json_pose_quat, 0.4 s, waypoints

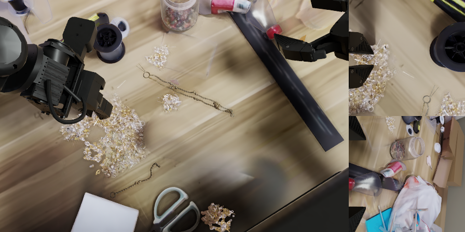R 368 -343 130, 76 22 -62, 27 -96 -1, 108. L 433 73 25, -1 -1 -100, -72 -70 1, 19. Camera 163 41 779, 22 -13 -97, -52 -86 0
{"right": {"position": [0.368, -0.343, 0.130], "rotation": [0.064, -0.891, -0.121, -0.433], "gripper": 0.108}, "left": {"position": [0.433, 0.073, 0.025], "rotation": [0.006, 0.921, -0.388, -0.001], "gripper": 0.019}}

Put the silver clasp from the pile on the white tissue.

{"left": {"position": [0.436, 0.077, 0.014], "rotation": [-0.002, 0.921, -0.390, 0.002]}}
